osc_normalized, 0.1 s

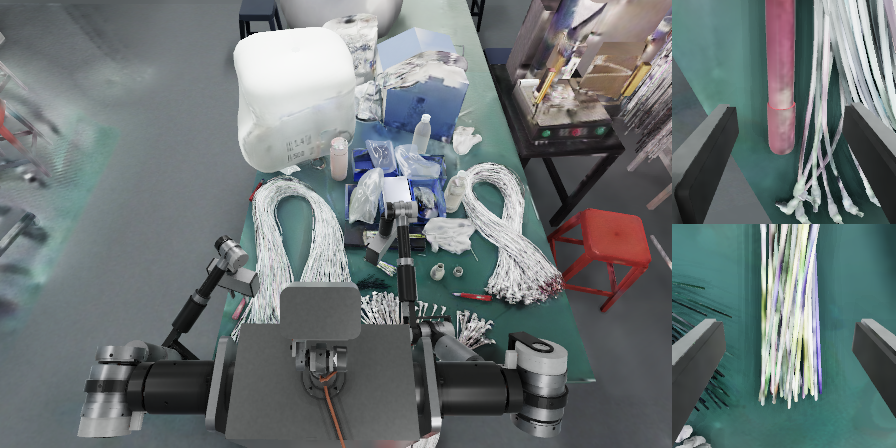R 524 -174 62, 0 -1 -100, 84 -54 0, 50. L 367 305 68, -13 3 -99, -34 -94 1, 43. Camera -147 -21 1301, 55 0 -84, 1 -100 0

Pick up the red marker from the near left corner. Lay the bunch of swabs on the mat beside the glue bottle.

[0.001, -0.004, -0.026, 0.000, -0.005, 0.002, -0.22, -0.004, 0.010, -0.025, 0.008, -0.002, 0.002, 0.08]
